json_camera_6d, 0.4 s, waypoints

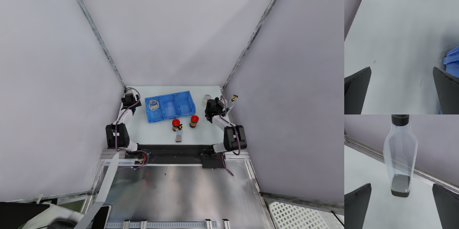R 434 -59 955, 87 -33 36, 48 74 -47, 88. L -353 -100 1015, -29 -40 87, 94 -27 19, 87. Camera 977, 0 -52 -86
{"right": {"position": [0.434, -0.059, 0.955], "rotation": [0.115, -0.584, -0.804, 0.479, 0.741, -0.470], "gripper": 0.088}, "left": {"position": [-0.353, -0.100, 1.015], "rotation": [-0.161, -0.875, -0.457, 0.945, -0.270, 0.185], "gripper": 0.087}}

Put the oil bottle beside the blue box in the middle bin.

{"right": {"position": [0.434, -0.059, 0.955], "rotation": [0.115, -0.584, -0.804, 0.479, 0.741, -0.470], "gripper": 0.088}, "left": {"position": [-0.370, -0.129, 0.995], "rotation": [-0.155, -0.827, -0.540, 0.937, -0.295, 0.184], "gripper": 0.088}}
